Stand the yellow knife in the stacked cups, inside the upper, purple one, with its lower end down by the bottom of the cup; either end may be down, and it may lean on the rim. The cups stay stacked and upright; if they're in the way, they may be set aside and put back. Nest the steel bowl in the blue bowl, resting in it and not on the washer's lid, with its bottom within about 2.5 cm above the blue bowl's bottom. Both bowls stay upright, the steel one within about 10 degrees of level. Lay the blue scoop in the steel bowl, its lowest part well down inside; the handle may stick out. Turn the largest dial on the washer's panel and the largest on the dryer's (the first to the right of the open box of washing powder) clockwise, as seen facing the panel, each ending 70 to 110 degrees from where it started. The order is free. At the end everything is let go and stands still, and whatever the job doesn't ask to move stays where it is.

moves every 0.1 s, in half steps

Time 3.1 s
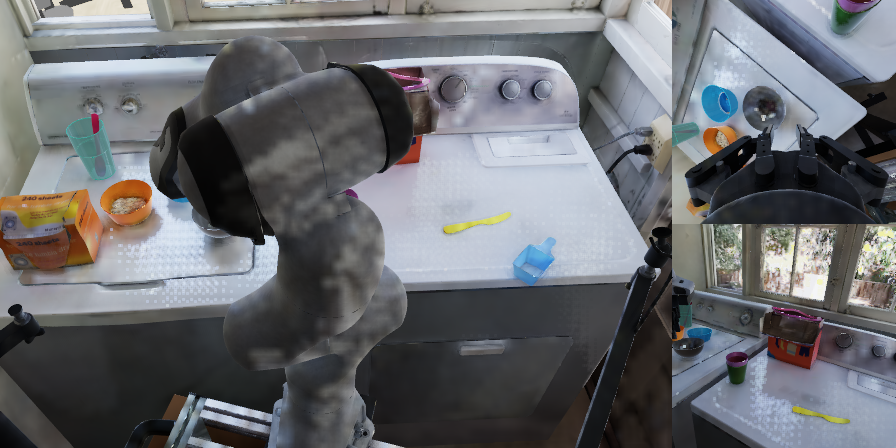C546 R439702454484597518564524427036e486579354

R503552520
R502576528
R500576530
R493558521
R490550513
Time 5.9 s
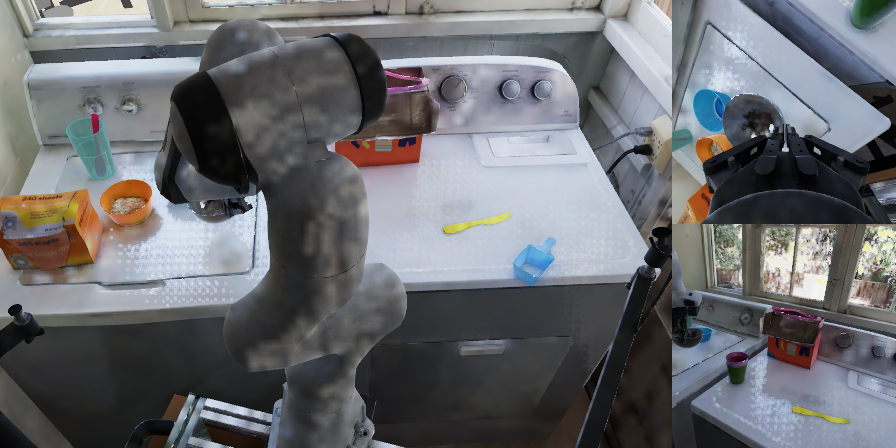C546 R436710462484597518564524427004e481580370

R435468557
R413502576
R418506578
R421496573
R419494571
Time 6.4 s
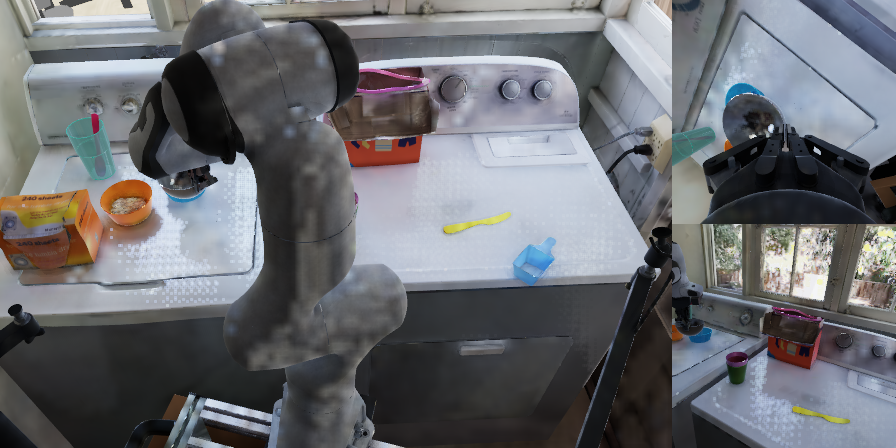C546 R415709480484597518564524427004e475584385

R431500560
R446500550
R477496523
R493492507
R504496497
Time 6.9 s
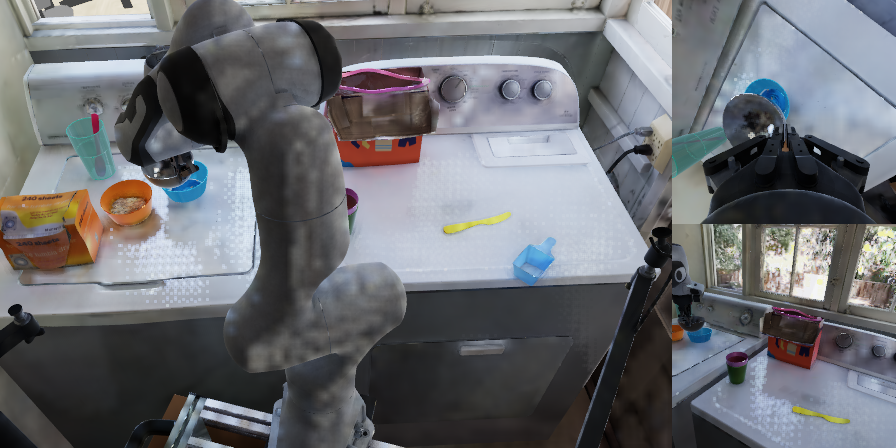C546 R406710488485597517564523427004e471588394

R502494500
R500494500
R500494500
R502496500
R502498498
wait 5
R512508517
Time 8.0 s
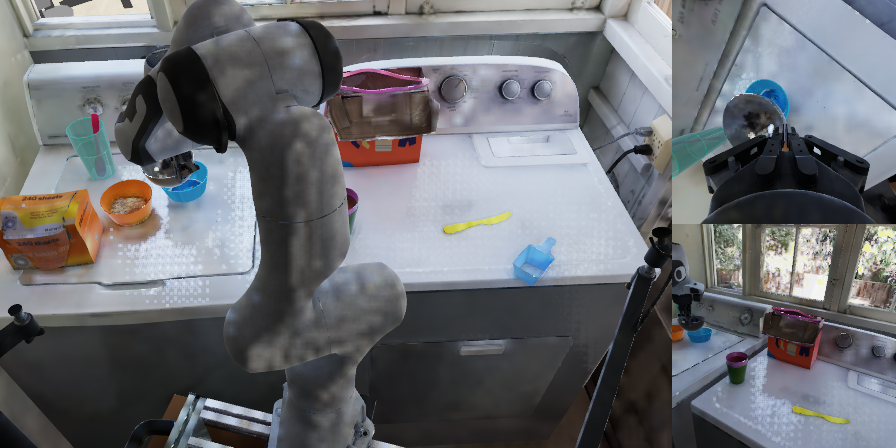C546 R407709488485597518564523427004e471588394

R526516531
R527536533
R513546522
R499540506
R499526504
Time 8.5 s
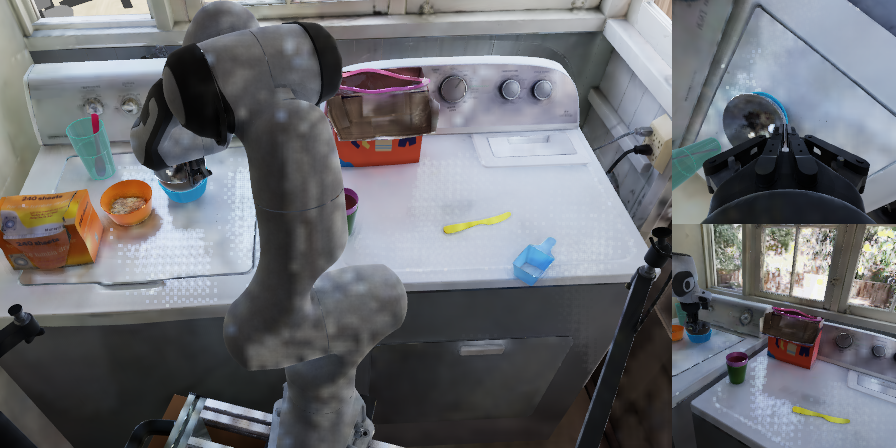C546 R411718492484597517564523427004e471591400

R501518504
R498520502
R498514502
R498506502
R498500502500502500517
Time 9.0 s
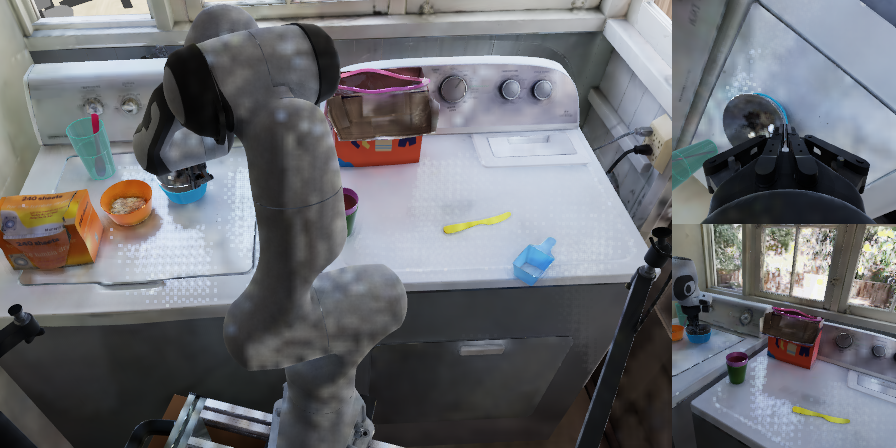C546 R411721492484597517564523427005e470593402

R500500502500502500517
R500500502500500500515
R500500500500500500506
hold
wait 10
R503476496
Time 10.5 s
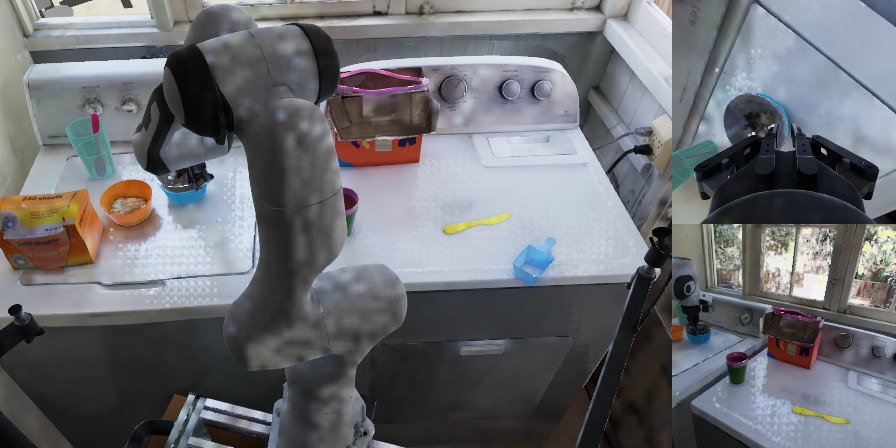C546 R411720493484597517564524427021e470592401

R509450491
R523424505508496499515
R533420520514494498515
R545446565530490496512
R551468598540486495500
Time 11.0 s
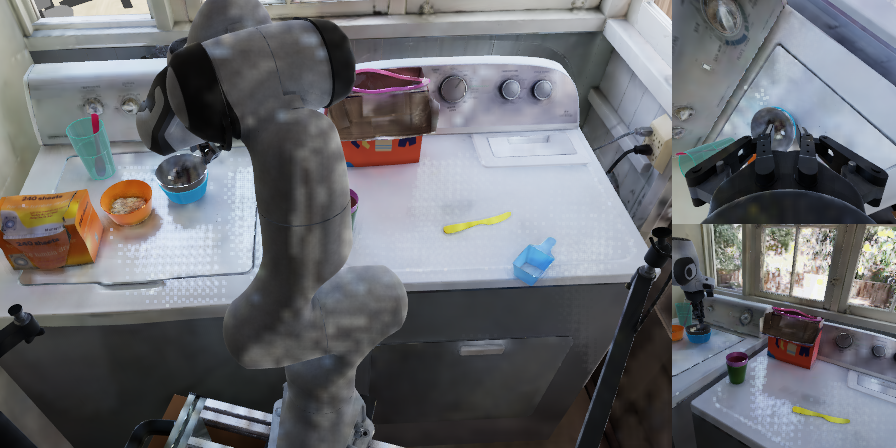C546 R418703501484594531568533435036e474587394

R555482614546484496500
R555482612546484496500
R549470611546486496500
R547472609544486494500
R539478594538486495500
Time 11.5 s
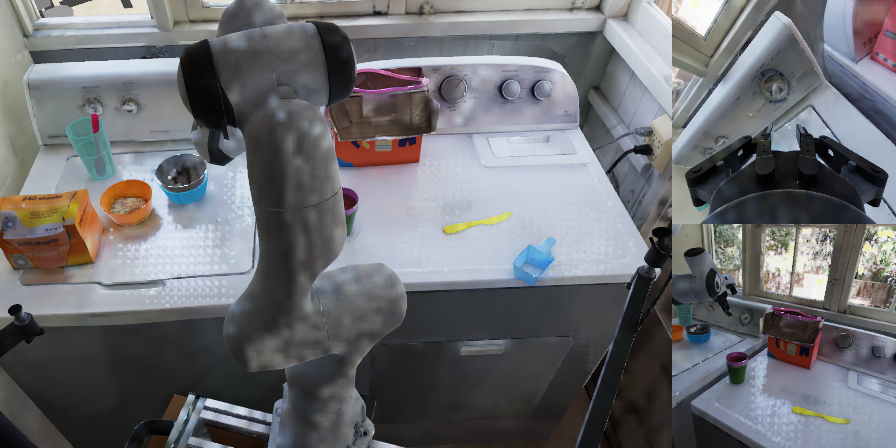C546 R432696530481575564577551462036e474593404

R532484576532488496500
R515492538516494498500
R502498512
R493500495
hold
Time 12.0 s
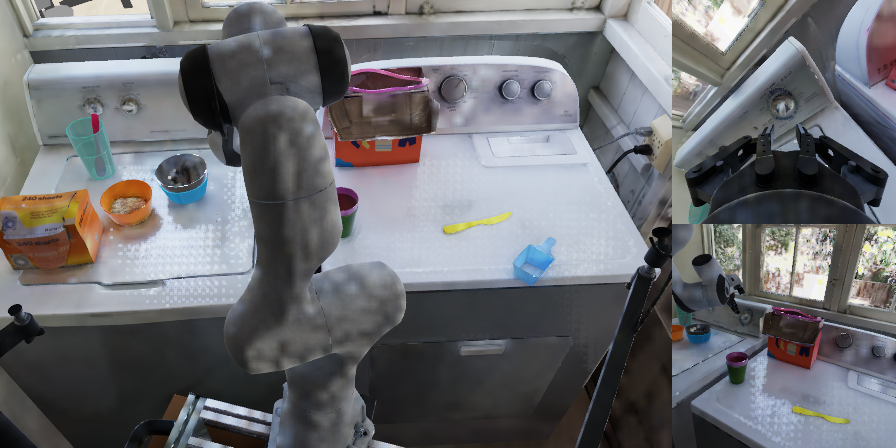C546 R435694537480568570579554471036e472597409

hold
hold
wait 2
R495516527506502501500
R491530554514506502500
R484546575518508502500
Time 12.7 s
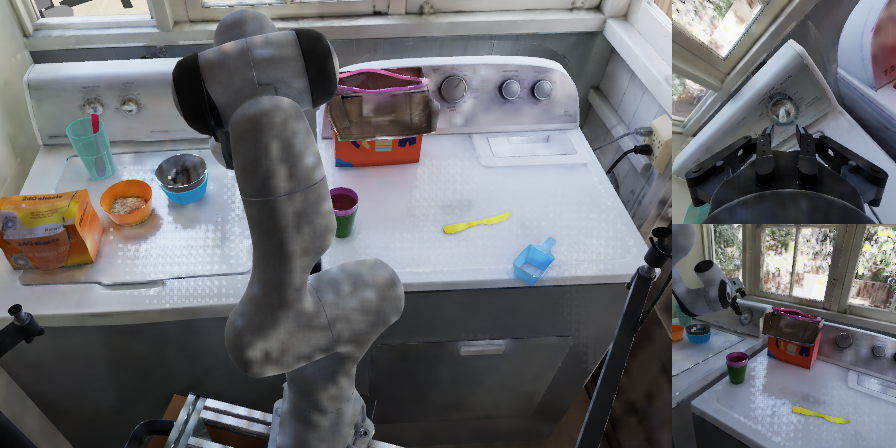C546 R435698544481564575578556472036e468602413

R480548575518506502500
R491534566510504501500
R497530557
R493522539
R490516530
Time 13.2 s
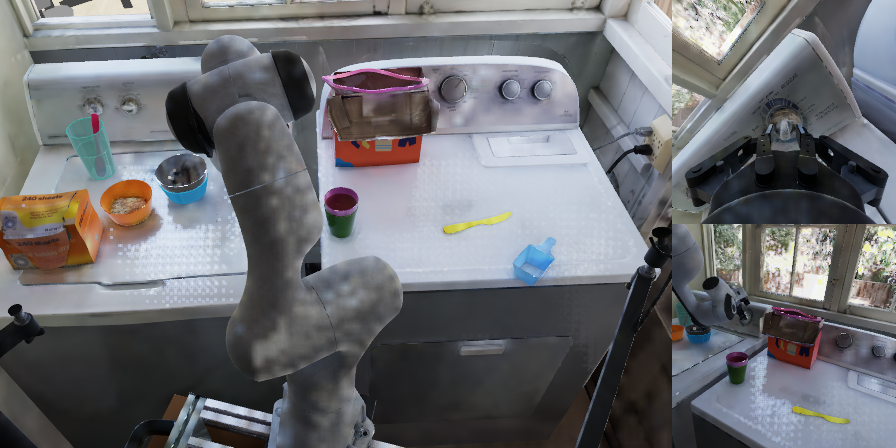C546 R432707557482559579577558473036e461616423

R496510515500500500472
R501504506500500500472
R500500500500500500476
R498500500500500500485
R498500500500500500491
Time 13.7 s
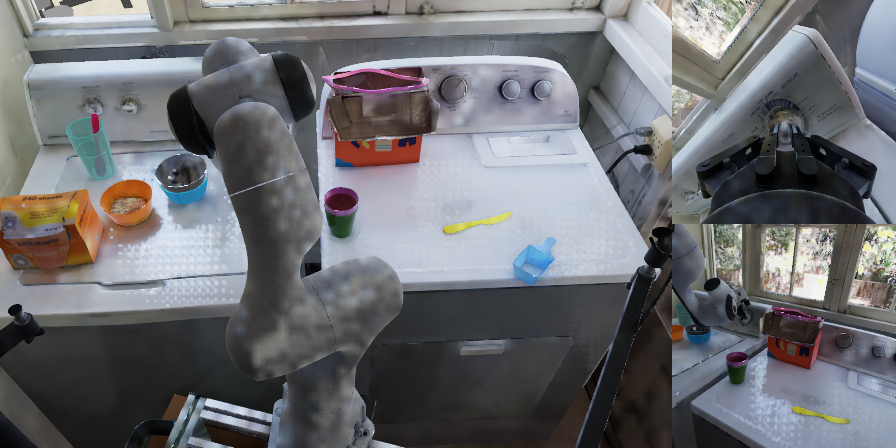C546 R432708558483559579577558473017e460618424

R498500500500500500491
R498500500500500500491
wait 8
R498500500498510512490
R498500500495522525490
R498500500494530533490
R498500498493534537490
R498500498493534539490
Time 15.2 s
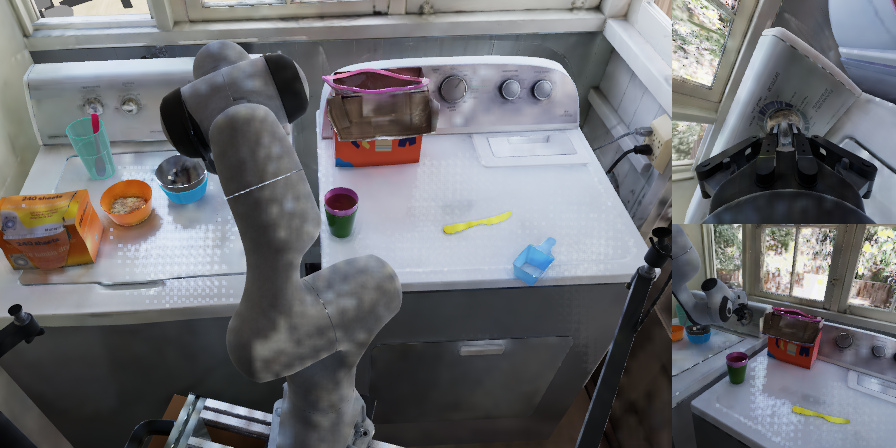C546 R431708558486559580550574455018e458618423

R500500498493534541490
R500500498493534541490
R500500498493534541490
R500500498493536541490
R500500498493536539490
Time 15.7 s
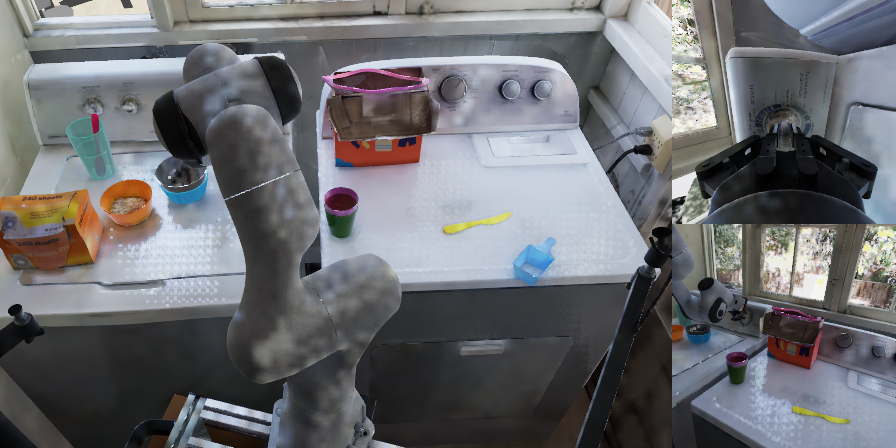C546 R431707558489558580501581441018e455618422

R500500498495534539490
R500500498495534541490
R500502498497534541490
R500502498497534541490
R498502498499530534490
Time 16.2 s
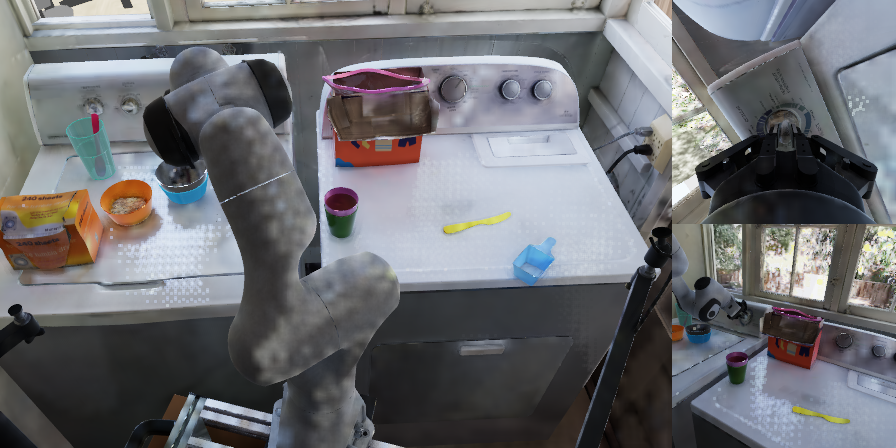C546 R431707558493558581453570446018e452619421

R498502498498526531490
R498502500498514516490
hold
R498502500500498498514
R498502500500498498513
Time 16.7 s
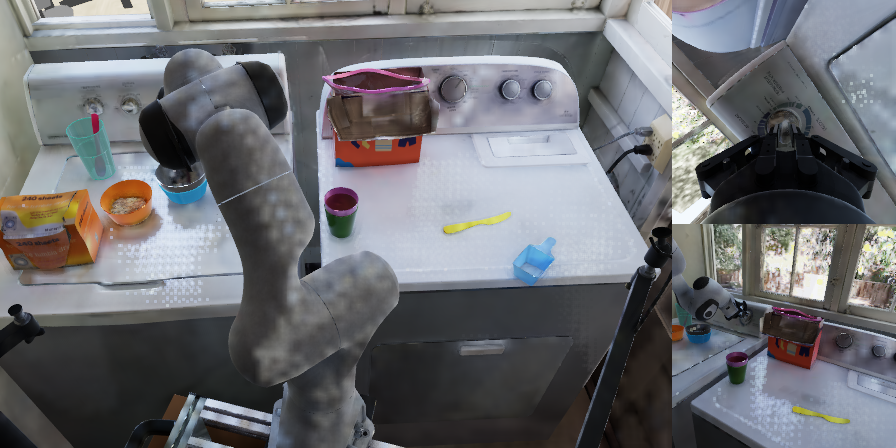C546 R431707557494558581442564450022e451620421

R498502500500500500513
R506500501500502500505
R512500502
R504500499
hold
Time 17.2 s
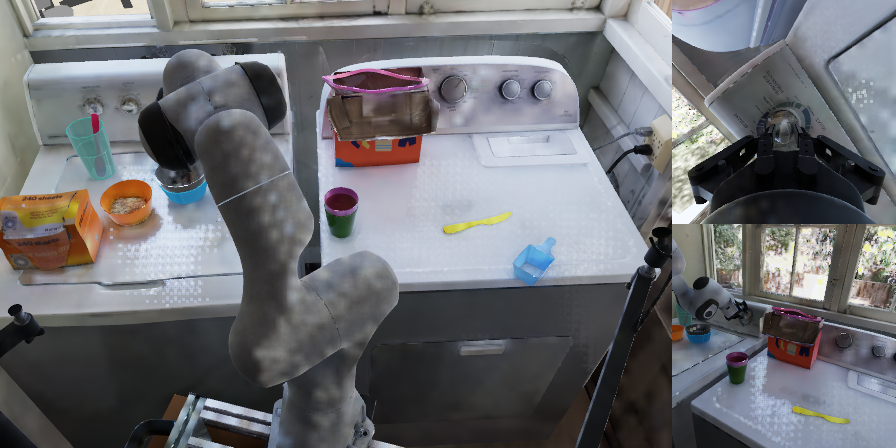C546 R431707558495558581442564450031e450620421

hold
hold
hold
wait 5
R501484480496500501500
R502466457492500499500
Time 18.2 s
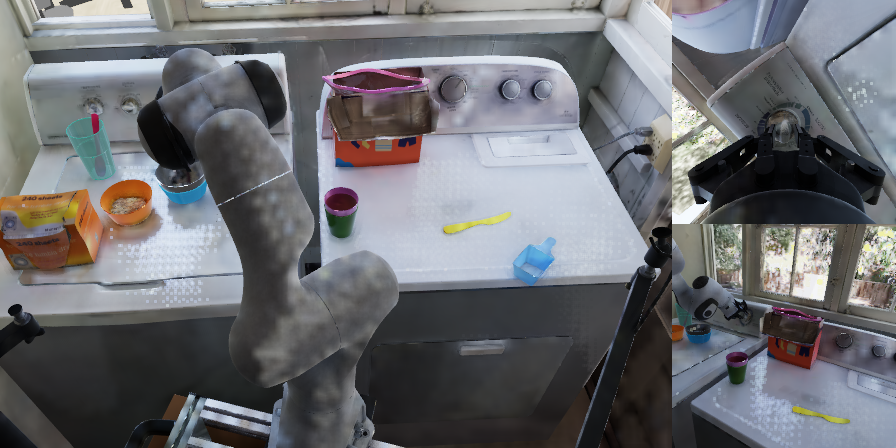C546 R431705555495559580442564449031e450618418

R508432436476500501540
R510422438468502502540
R507438461476502503540
R523434479491510505540
R545424488495518511533
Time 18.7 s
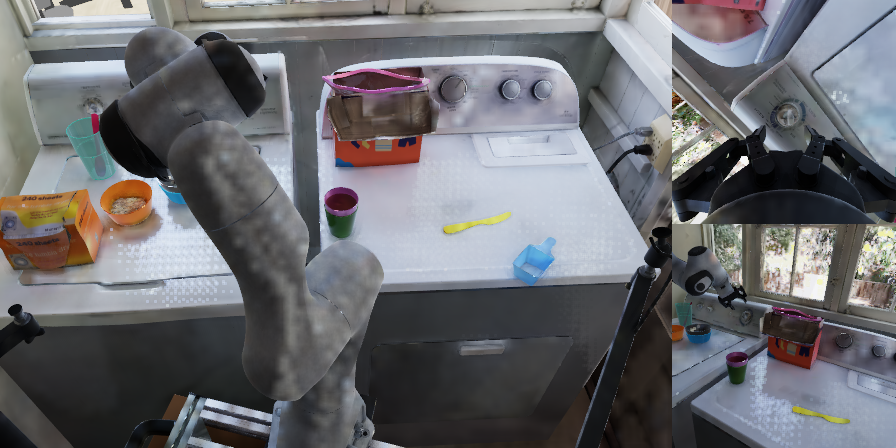C546 R436687545495571570436552443066e447603401

R555388487494518517524
R554384483492514519515
R579416487494518517506
R592436492494520517500
R608462496494518515500
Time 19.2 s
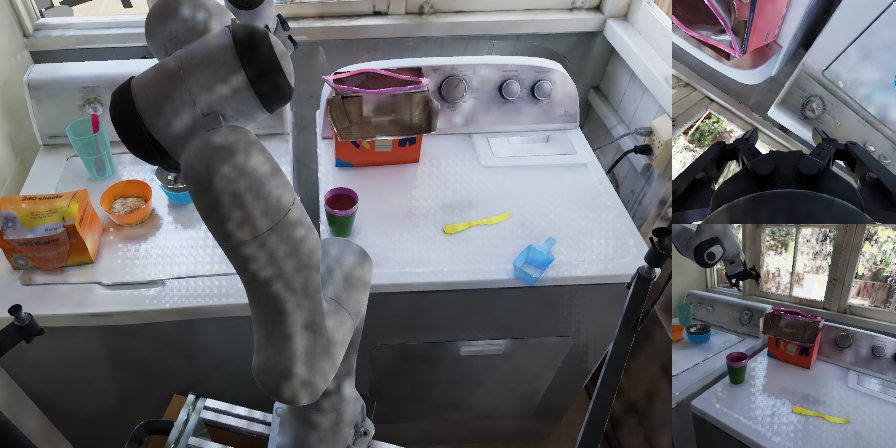C546 R456664543494574568420537453085e457591392

R615478499494516515500
R620496504496516515500
R618502507496516517500
R614502509496514517500
R616498511496514517500
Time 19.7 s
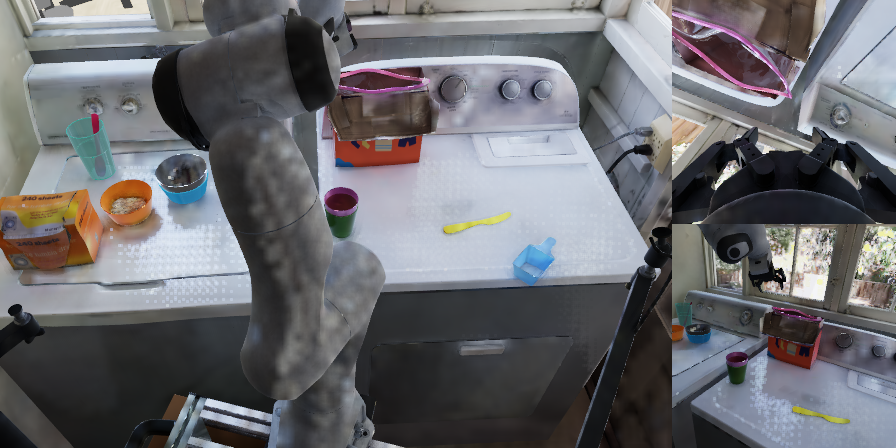C546 R485663543494575565410524464085e469588394

R615496513496514517500
R615500513496514517500
R617500515496514517500
R617502517496516515500
R617500519496516515500
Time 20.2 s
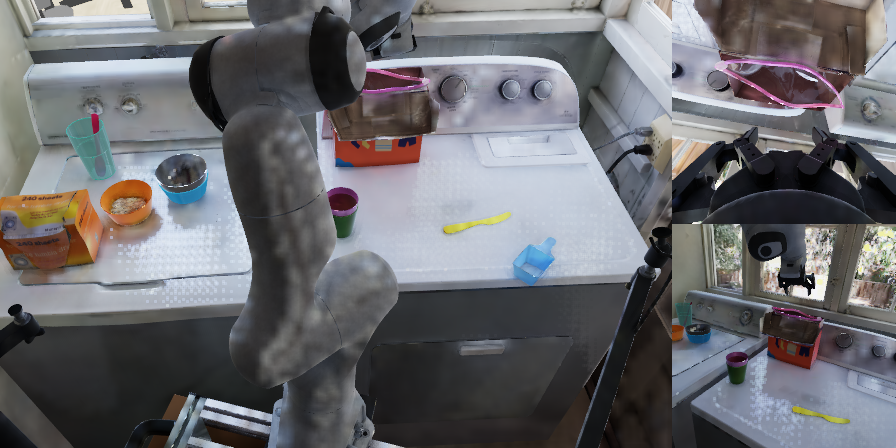C546 R520662546491577564403507479085e478591402

R614500521496516517500
R614506523496516517500
R618512523496516517500
R612530525494516519500
R608542526494516519500
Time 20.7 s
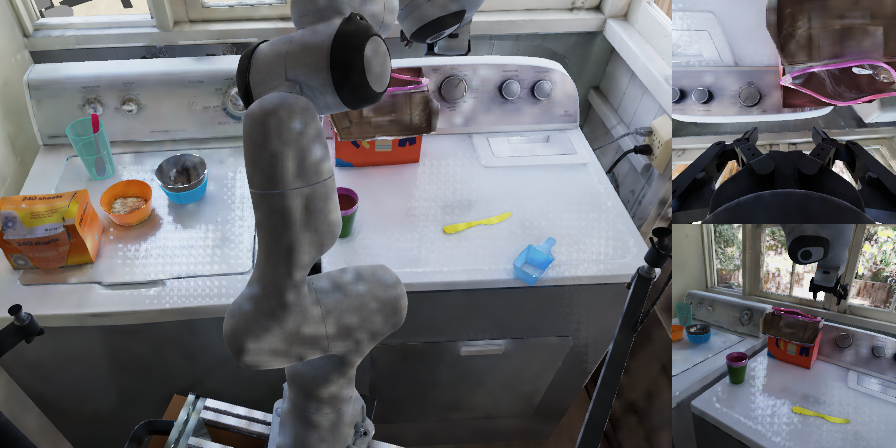C546 R550667550488577562401490494085e488601416

R599562529494518519500
R589572531496520519500
R573590531496518519500
R564596530496516517500
R546586526496512515500
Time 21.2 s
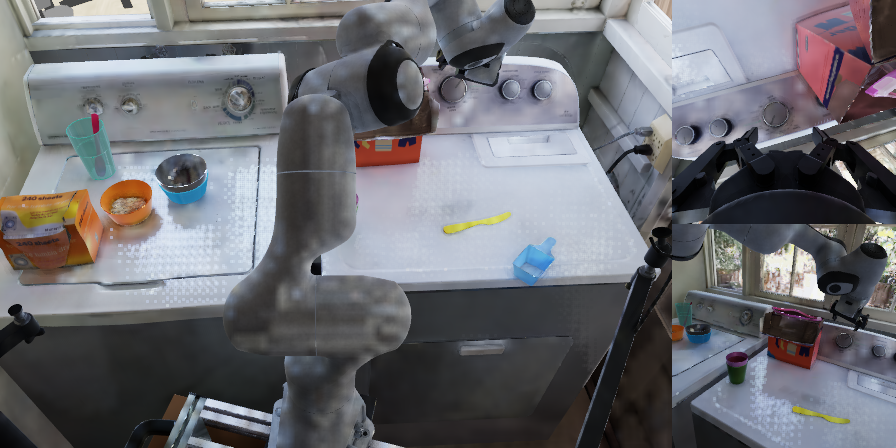C546 R571689556486578561404474511085e502618429

R533568524497510510500
R512530515499506506500
R503508506
R498494502
hold
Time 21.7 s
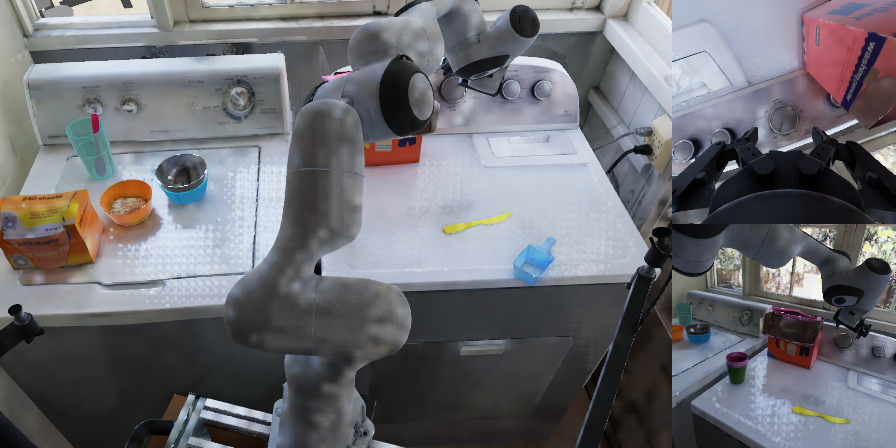C546 R574694558485577562406470514085e506625431

R500504498
hold
hold
hold
hold
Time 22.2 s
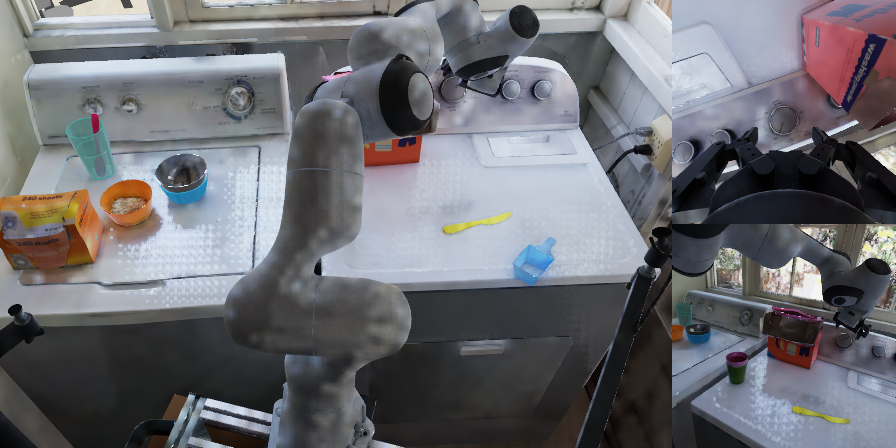C546 R574695558485578561406470514085e506626432

hold
R500520516504500499500
R498538533506498501500
R496554547508498501500
R498550547506498501500
R495534539
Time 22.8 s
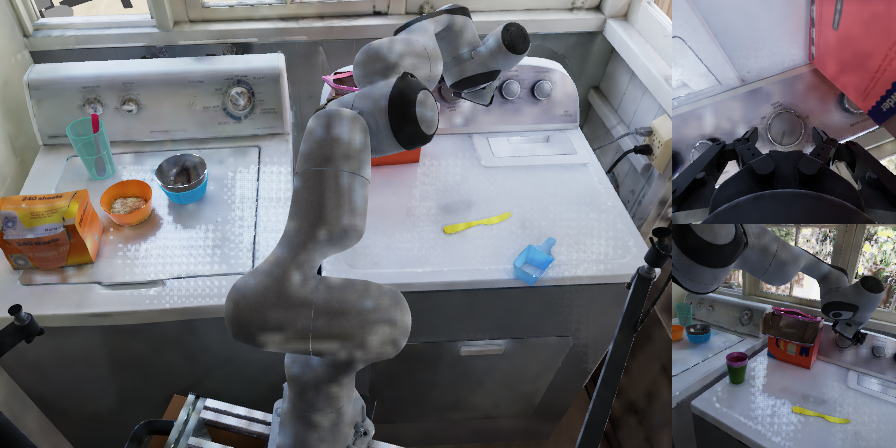C546 R573705565484576564405470513085e509635435

R494526531
R497520525
R499516520
R501508510502500502469
R503500504502500502469
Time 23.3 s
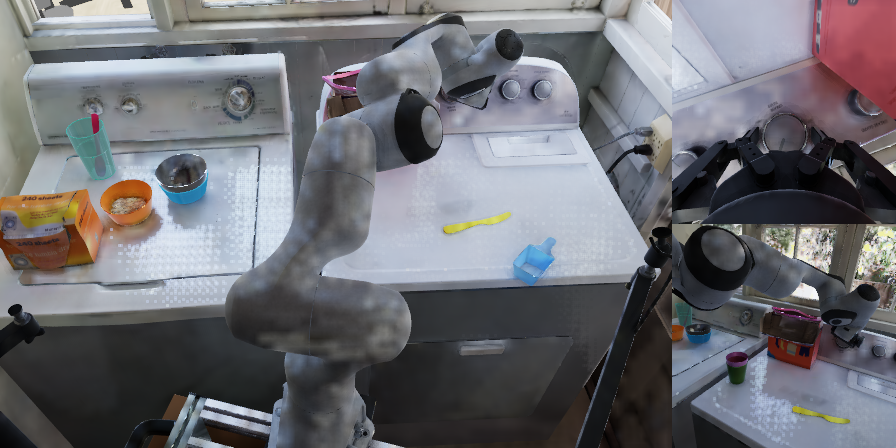C546 R572710570484575564406469512077e512644436

R502496500502500500472
R498496500500500500482
R500500500500500500490
R500500500500500500490
R500500500500500500490
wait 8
R500500500500508514490
R500500500499516526490
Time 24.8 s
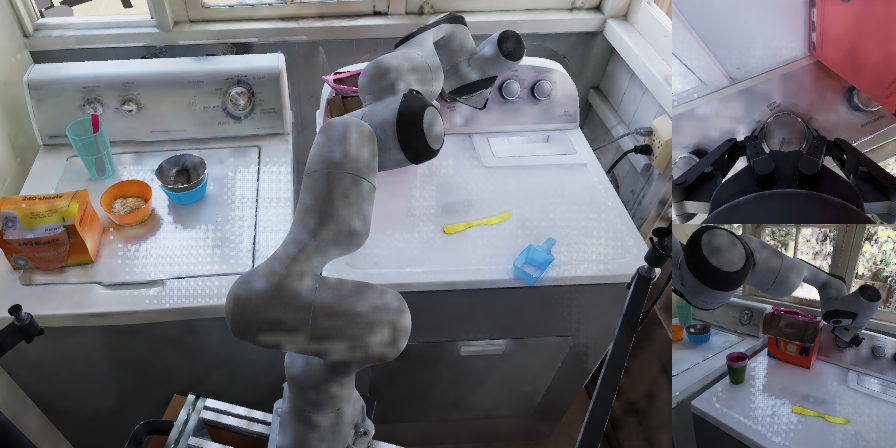C546 R572710571482574565409463516065e513644436

R498498500499520536490
R498498500497522541490
R500498500498524545490
R500498500498524545490
R500498500498524543490
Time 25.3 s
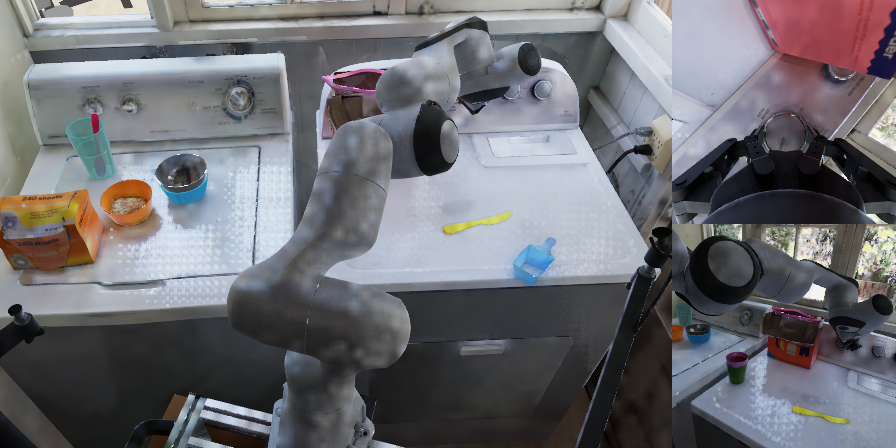C546 R572709571470565570435432535065e519647434

R500498500498524543490
R500498500498524543490
R500498500498524543490
R500498500498524543490
R500498500498524543490
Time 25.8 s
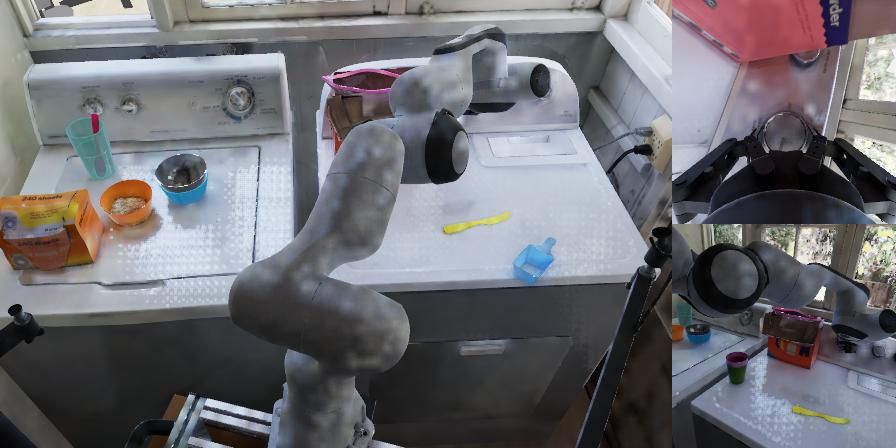C546 R572709571462553576476415547065e523648433

R500498500498524543490
R502500500498526543490
R502500500498526543490
R502500500497526541490
R502500500497522537490
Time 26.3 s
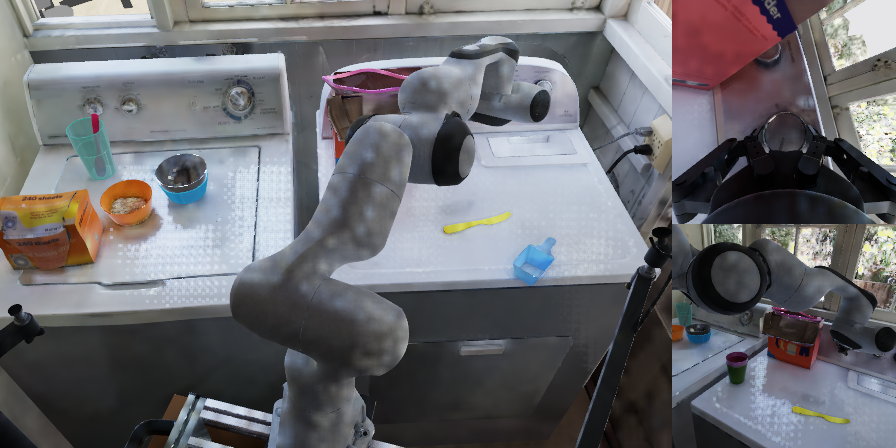C546 R572709571462539584521415549065e524646432

R502500500498520533490
R502500500498510516490
hold
R502500500500500498521
R502500500500500500521
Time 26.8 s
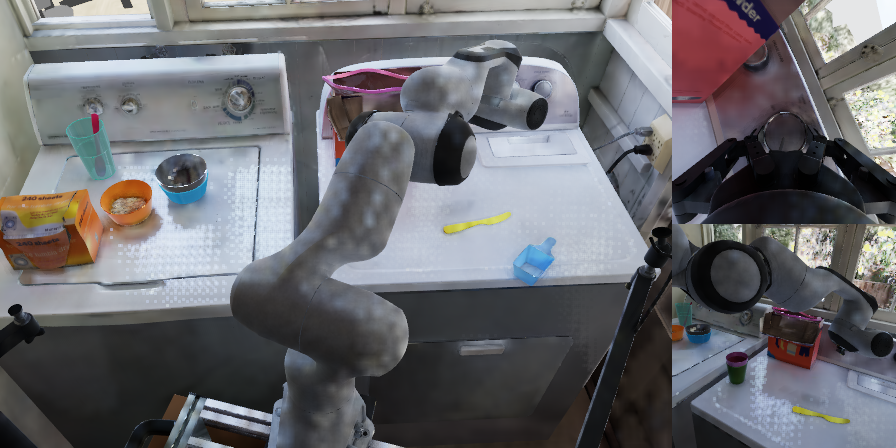C546 R572709571464536586533419548070e525645431

R502500500500500500520
R500500498500500500511
hold
hold
hold
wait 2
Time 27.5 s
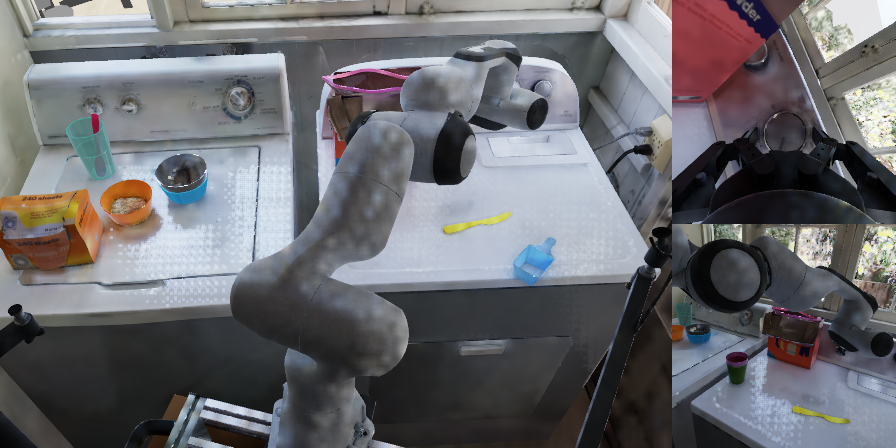C546 R572709571464536586533419548085e525643431

hold
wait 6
R511486476
R520474453
R520448425504492497460
R511434414505482491460
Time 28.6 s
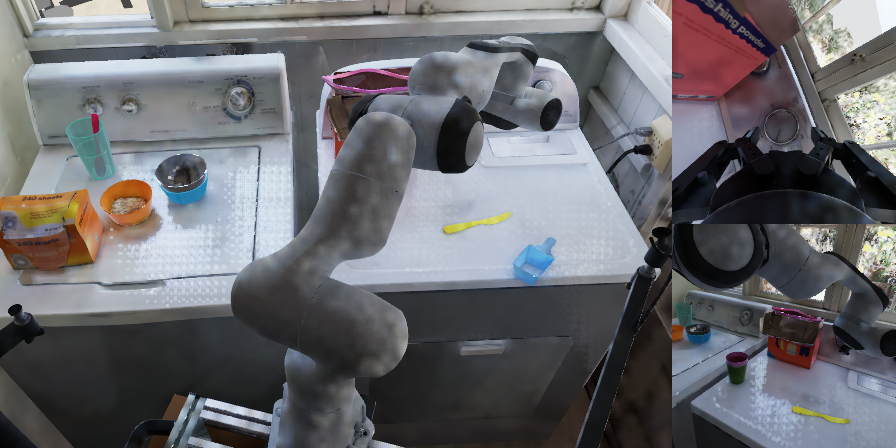C546 R575701561462535585529417547077e525633427

R486434411508464481460
R469436415512450472468
R459442417514444472478
R465444416514446472487
R466448412514446470500
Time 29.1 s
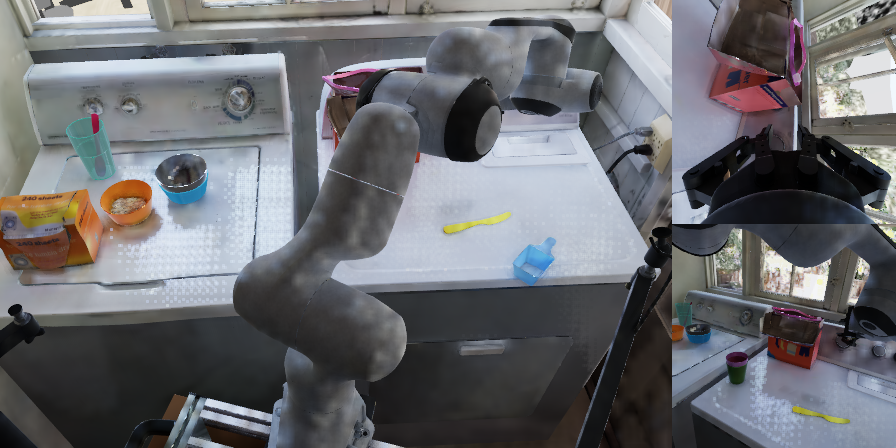C546 R567684539436538567486409539040e527618418

R466454410514446470500
R465468406514446470500
R469476403514446470500
R472486397514448470500
R474492395514448470500
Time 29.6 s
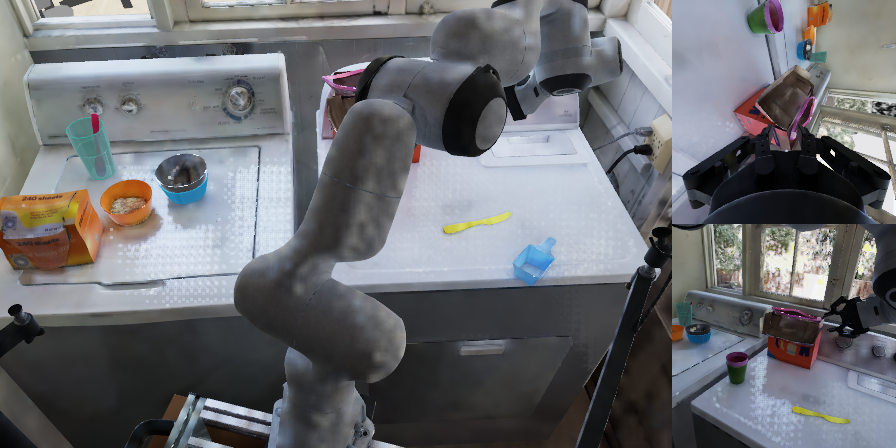C546 R559676513422550538449415508040e525608410

R473502391514446468500
R473504391514446468500
R475506390514446468500
R479506390514448468500
R486504397514448468500
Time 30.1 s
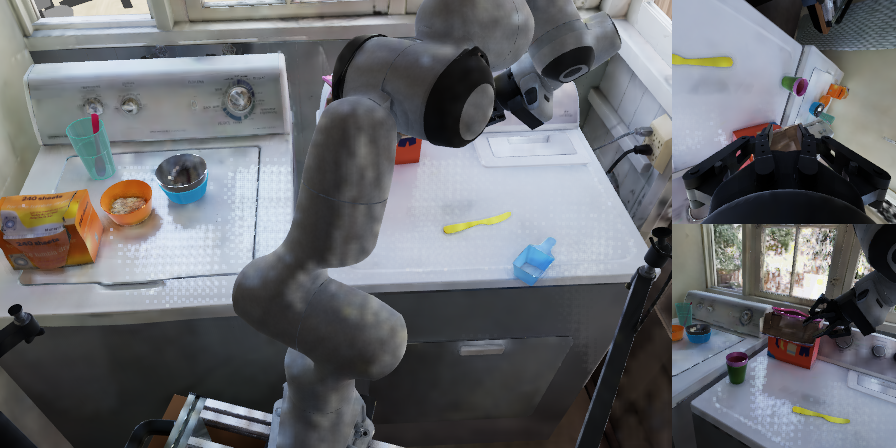C546 R552676485428569508433434466040e517596401

R490504409516448468500
R497508416516446468500
R501510417514446466500
R505518431514448466500
R507524447516448468500
